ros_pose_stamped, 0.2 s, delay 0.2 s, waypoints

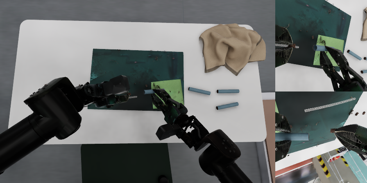R 429 -160 84, 76 44 -48, 63 -29 72, 17. L 425 -38 122, 9 -54 -84, -99 -15 -1, 5. Camera 308 -34 850, 17 -7 -98, -10 -99 5
right_pose: {position: {x: 0.4285, y: -0.1596, z: 0.0842}, orientation: {x: 0.630, y: 0.585, z: 0.499, w: 0.111}}
right_gripper: {position: 0.0169}
left_pose: {position: {x: 0.4247, y: -0.0376, z: 0.1217}, orientation: {x: 0.725, y: -0.626, z: 0.221, w: 0.183}}
left_gripper: {position: 0.0047}

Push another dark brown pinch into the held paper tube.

right_pose: {position: {x: 0.4292, y: -0.1597, z: 0.0846}, orientation: {x: 0.631, y: 0.584, z: 0.499, w: 0.111}}
right_gripper: {position: 0.0103}
left_pose: {position: {x: 0.4302, y: -0.0824, z: 0.1217}, orientation: {x: 0.700, y: -0.663, z: 0.196, w: 0.181}}
left_gripper: {position: 0.0004}
